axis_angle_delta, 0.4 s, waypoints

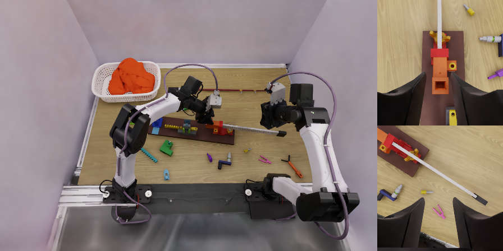R 248 -278 216, 58 27 -77, 42 -91 1, 43. L 312 -72 121, -13 -84 -52, -99 15 1, 39. Camera -183 49 938, 49 -1 -87, -1 -100 1

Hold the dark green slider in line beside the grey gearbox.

right position: 0.0 0.0 0.0; rotation: 0.77 0.34 0.53 0.1; gripper: 4.3
left position: 0.0 1.0 0.9; rotation: 0.73 0.65 0.19 0.5; gripper: 4.1
